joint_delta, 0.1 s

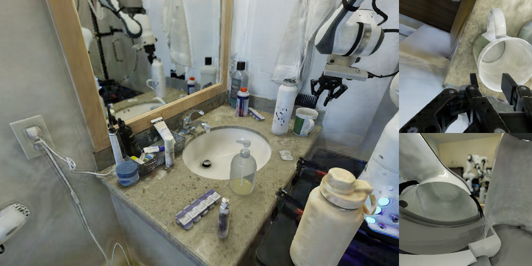R joints -23 -2 -37 -150 7 156 2, 238 -393 160, 11 -6 -99, 93 35 8, 35. Camera 127 584 497, 54 -68 -50, -79 -62 -1

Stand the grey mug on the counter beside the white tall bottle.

R482445506483410464574499
